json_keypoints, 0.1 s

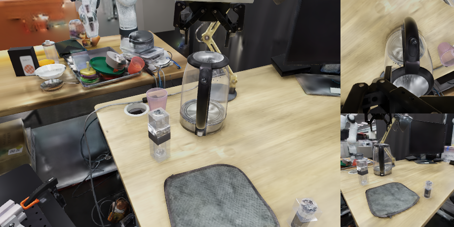R 574 -83 314, 21 14 -97, -55 84 0, 88. Camera 106 -415 511, 59 57 -57, 69 -72 0
{"arm": {"points": [548.6, -99.8, 430.0, 603.4, -128.3, 313.8, 544.0, -37.8, 314.0]}}

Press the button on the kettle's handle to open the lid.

{"arm": {"points": [553.6, -99.4, 403.0, 597.5, -111.2, 286.8, 559.7, -53.8, 287.0]}}
